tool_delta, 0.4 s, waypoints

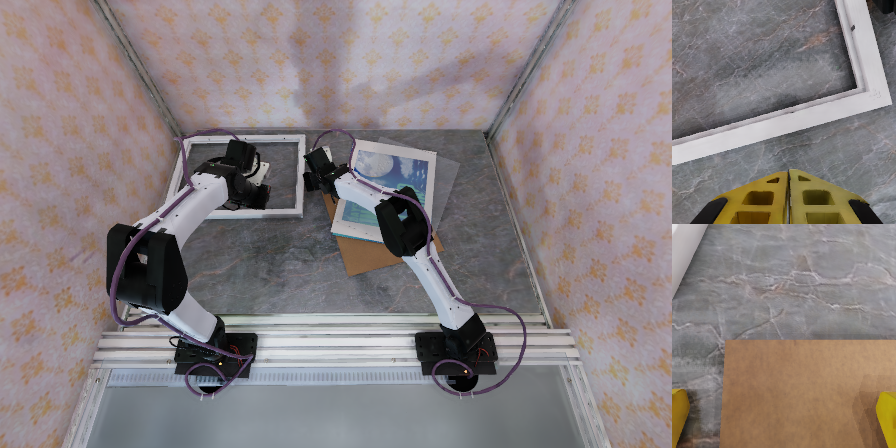R -31 833 657, -6 71 70, 97 -13 22, 93. L -215 729 488, 10 92 38, 97 -1 -25, 0. Camera 852, 0 87 49, 100 0 0

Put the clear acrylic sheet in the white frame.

R494543515497497498500 L501500500501500500500
